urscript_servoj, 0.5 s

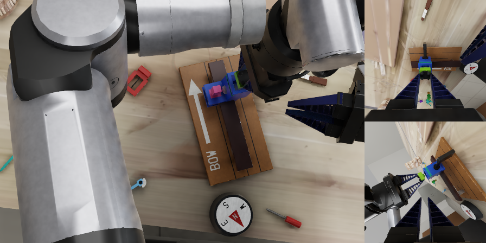R joints -11 -39 22 -93 -117 62 -68, 291 -32 157, 14 96 -26, -46 -17 -87, 18. L joints -75 35 -66 -96 72 91 82, 339 47 139, 0 0 -100, -94 -35 0, 28. Camera 126 220 847, 17 -10 -98, 9 -99 12
servoj([-0.1984, -0.6815, 0.3789, -1.6245, -2.0356, 1.0755, -1.1905]) # right
rq_move(210) # right
servoj([-1.3177, 0.6061, -1.1570, -1.6744, 1.2571, 1.5926, 1.4344]) # left
rq_move(186) # left

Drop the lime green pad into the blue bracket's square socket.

rq_move(211) # right
servoj([-1.3455, 0.5971, -1.2204, -1.6364, 1.2785, 1.5498, 1.4350]) # left
rq_move(255) # left
